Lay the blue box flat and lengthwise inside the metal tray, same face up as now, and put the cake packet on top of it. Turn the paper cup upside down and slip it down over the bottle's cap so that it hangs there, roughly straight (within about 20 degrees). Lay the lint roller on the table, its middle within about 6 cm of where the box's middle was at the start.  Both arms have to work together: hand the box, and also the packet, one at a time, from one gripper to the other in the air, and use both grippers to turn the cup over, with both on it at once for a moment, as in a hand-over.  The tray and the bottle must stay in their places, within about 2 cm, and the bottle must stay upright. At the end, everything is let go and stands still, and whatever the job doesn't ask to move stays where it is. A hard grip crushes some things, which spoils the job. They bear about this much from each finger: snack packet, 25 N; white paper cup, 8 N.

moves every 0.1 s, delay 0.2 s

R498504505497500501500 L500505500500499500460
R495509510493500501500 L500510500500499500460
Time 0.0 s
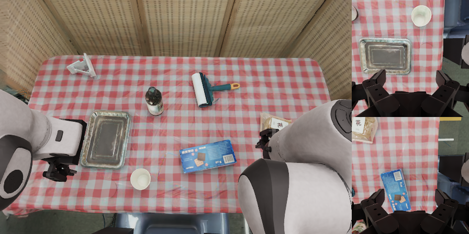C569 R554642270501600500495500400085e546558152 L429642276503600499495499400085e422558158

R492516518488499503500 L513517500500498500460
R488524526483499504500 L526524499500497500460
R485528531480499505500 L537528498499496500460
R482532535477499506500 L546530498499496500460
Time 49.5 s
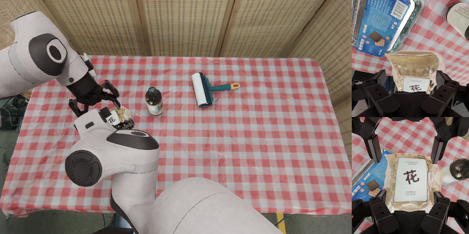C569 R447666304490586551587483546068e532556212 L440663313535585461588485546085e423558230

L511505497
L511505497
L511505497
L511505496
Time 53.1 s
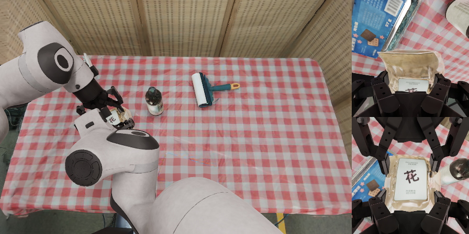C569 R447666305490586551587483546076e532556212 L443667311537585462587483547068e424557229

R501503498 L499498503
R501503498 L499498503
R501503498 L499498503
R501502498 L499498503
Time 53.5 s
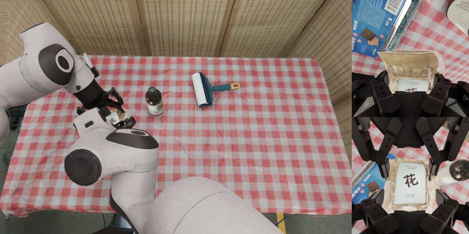C569 R447665305490586551587483546085e531556212 L444667311537584462587483547068e424557229

R501501498 L499498503
L499498503
L499499502
R501494496
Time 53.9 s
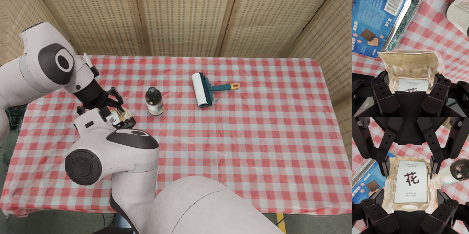C569 R447666305490586550587483546085e531556212 L443667311537585462587482547068e424557229

R502489493
R504476485
R507463479
R508464480
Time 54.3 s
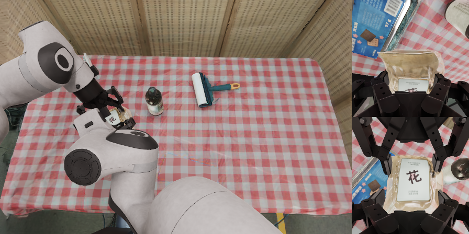C569 R447666304490586549587484546085e531555212 L443667312537585462587482547068e424557229

R510457474503500498500
R513455471502500498500
R515465475502500498500
R528480475498502498500
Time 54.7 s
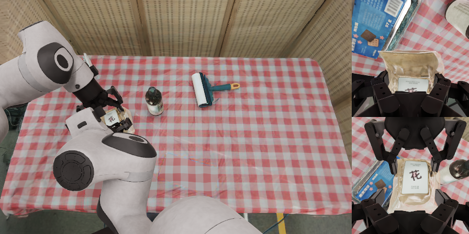C569 R445657300489587549587486546085e534553205 L443667312537585463587482547068e424557229

R540497474493504498500
R547507474490505498500
R544515470489506498500 L497502499500502501500
R538520466489506498500 L494504499500504502500
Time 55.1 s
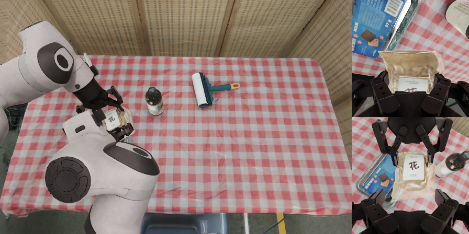C569 R448652294489588546588487545085e537551197 L443667312537585463587482547068e424557229

R531523462488506498500 L491506500500505502500
R525527460488506498500 L484511500500509504500
R521528462488506498500 L477516500500512506500
R519529463488506498500 L472519501500515508500
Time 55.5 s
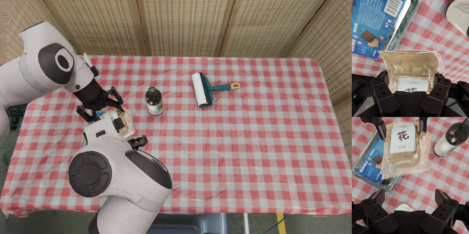C569 R458661285493594532591493540085e539551193 L443668311537585462587482545068e424558230

R516519475492504499500 L477514502500511506500
R513522477492504499500 L477515502500512506500
R511527477491505498500 L475516502500513507500
R509535474488506498500 L472518502500515508500
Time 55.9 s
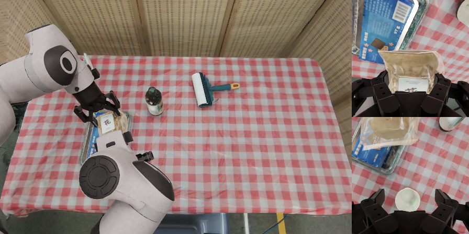C569 R462670275495598521594497535085e539551193 L438672311530586458592485536068e424559233

R506528481491504498500 L478514503500512506500
R504531485491504498500 L478517504500513506500
R503530488491505498500 L477518504500513507500
R502530489491505499500 L476519504500514507500
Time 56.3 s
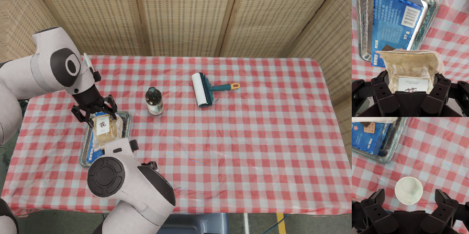C569 R464677269497599513595499531085e538551194 L433676310522586455596489526068e424561235

R501525492493505499500 L480516505500512506500
R500519496495504499500 L483516505501511506500
R498513499496503500500 L485515506501510506500
R497509502497503500500 L487513505501510506500
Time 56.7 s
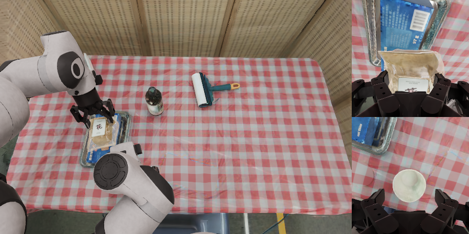C569 R465685265499600504596499528085e535552199 L428681310514586451598493516068e425563239

R497507503498503500500 L489511505501509505500
R497506503 L491510505501509505500
R497505503 L492508505501508505500
R497504503 L493508505501508505500
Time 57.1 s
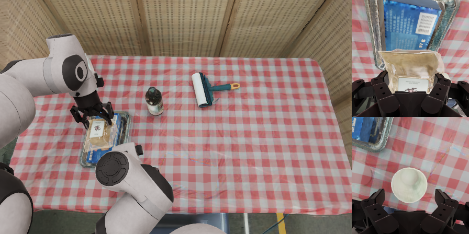C569 R465688264500600501597500526085e534553202 L425685310509586450599495510068e425565241

R497503503 L494509506501508505500
R498502503 L494508506502507505500
R498501503 L495506506502506504500
R498501503 L495503505502505504500
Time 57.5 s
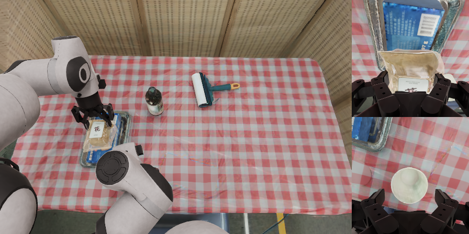C569 R465689264500600500597500526085e533553203 L424688310506586449600496506068e425566243

R498501503 L495501505502505504500
R498502502 L495500505502505504500
R499502502 L495500505502504503500
R499501501 L497500504501503502500
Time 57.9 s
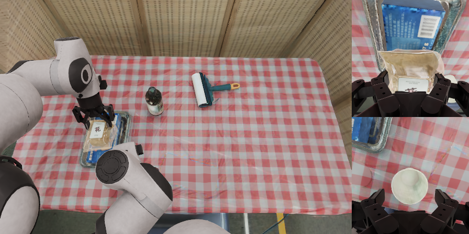C569 R465689264500600500597500524085e533553204 L424689310504586449600497504068e425566244

L498500502
L498501501
L498501500
L498501500
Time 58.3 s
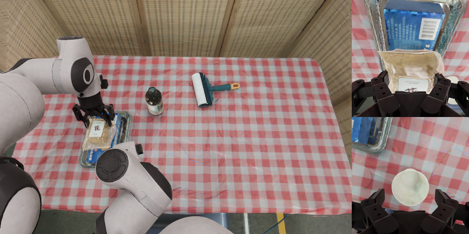C569 R465690265500600500597500524085e533553204 L423689311501586450600499500068e426566244

hold
hold
hold
hold
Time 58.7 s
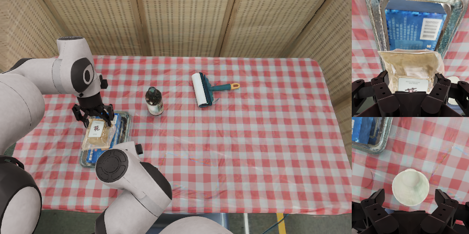C569 R465690265500600500597500524085e532553204 L423689311500586449600500500068e426566244

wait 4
R501503501 L500500498
R502506501 L500500495
R502515501 L499504492
R502523501 L499508488
R502530500 L499512488
R502531499 L500514489
R502528499 L500513492
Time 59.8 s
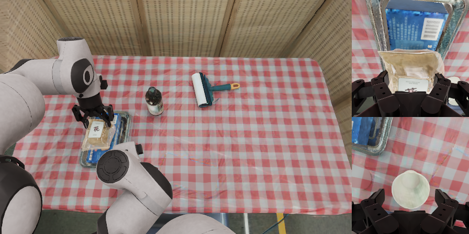C569 R464692265500600501597500524085e532554206 L423690311500586449600500500068e426567244

R502520499 L500509494
R501515499 L500507495
R500512500 L501506495
R500511500 L501506495
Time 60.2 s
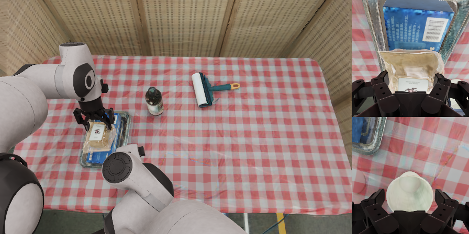C569 R465699265500600500597500524085e529556211 L422693309500586449600500500068e426567245

R500512500 L501507495
R500511500 L501508495
R501511500 L501509495
R501511500 L501510496
